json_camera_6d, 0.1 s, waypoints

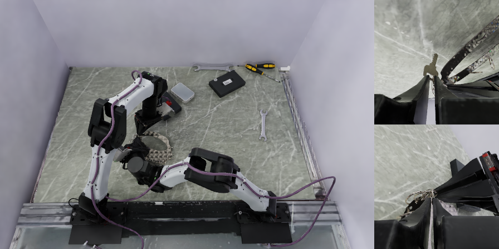R -208 63 979, -45 -72 54, 61 -68 -40, 3. L -193 31 1011, -15 70 70, 61 62 -49, 8. Camera 957, 3 -51 -86
{"right": {"position": [-0.208, 0.063, 0.979], "rotation": [-0.656, -0.148, -0.740, 0.610, -0.682, -0.404], "gripper": 0.003}, "left": {"position": [-0.193, 0.031, 1.011], "rotation": [0.776, -0.354, 0.522, 0.613, 0.619, -0.492], "gripper": 0.008}}

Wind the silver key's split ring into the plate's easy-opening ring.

{"right": {"position": [-0.208, 0.064, 0.979], "rotation": [-0.654, -0.160, -0.739, 0.615, -0.680, -0.398], "gripper": 0.000}, "left": {"position": [-0.193, 0.033, 1.012], "rotation": [0.775, -0.363, 0.518, 0.617, 0.615, -0.492], "gripper": 0.009}}
